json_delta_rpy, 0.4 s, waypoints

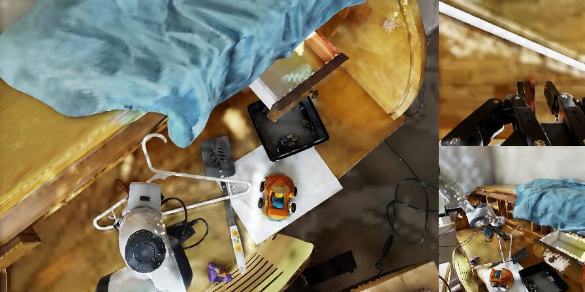R 543 355 30, 38 13 -91, -32 95 0, 22. Camera 401 183 968, 21 -8 -97, -36 -93 0

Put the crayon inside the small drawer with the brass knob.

{"arm": {"position": {"x": 12.1, "y": 4.6, "z": -14.1}, "rotation": {"roll": 0.6, "pitch": -1.1, "yaw": 0.2}}}
